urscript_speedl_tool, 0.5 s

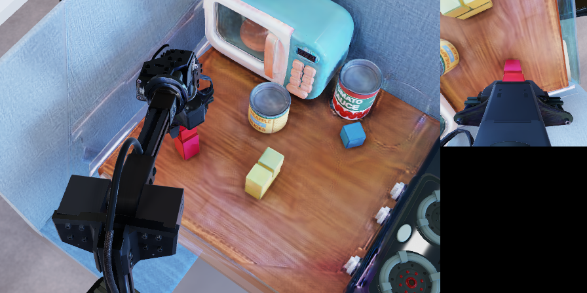R -53 756 407, 0 100 -1, -82 -1 -57, 29. Camera 848, 0 90 44, 100 0 0

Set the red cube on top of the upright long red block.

speedl(in_tool([0.009, -0.004, 0.013, 0.01, -0.01, 0.01]), a=5)
rq_move(255)
